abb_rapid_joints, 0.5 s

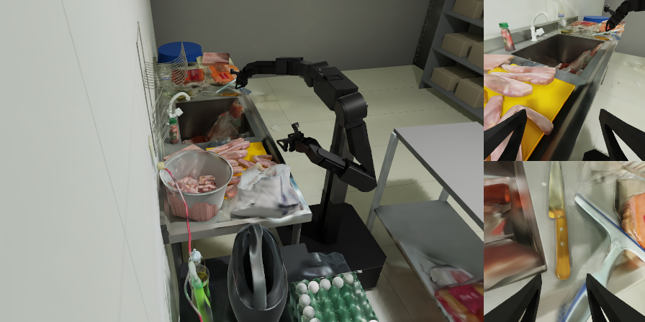R joints 7 74 -8 -55 -52 17 42, 324 -787 282, 44 -41 -80, -23 -91 34, 48. L joints -14 -15 -12 133 32 -36 -45, 239 23 334, 48 -85 -23, -87 -50 1, 79. Camera 767 1511 1325, -17 -79 -59, -98 20 0
T_ROB_R: MoveAbsJ [7.1,73.8,-7.8,-54.7,-52.4,16.8,41.5], vmax, fine, tool0;
T_ROB_R: g_MoveTo 48.0;
T_ROB_L: MoveAbsJ [-14.2,-14.6,-11.7,133.1,32.3,-35.5,-45.2], vmax, fine, tool0;
T_ROB_L: g_MoveTo 79.2;

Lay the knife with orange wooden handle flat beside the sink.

T_ROB_R: MoveAbsJ [7.3,74.4,-8.3,-55.0,-52.7,16.9,41.5], vmax, fine, tool0;
T_ROB_R: g_MoveTo 49.0;
T_ROB_L: g_MoveTo 80.1;
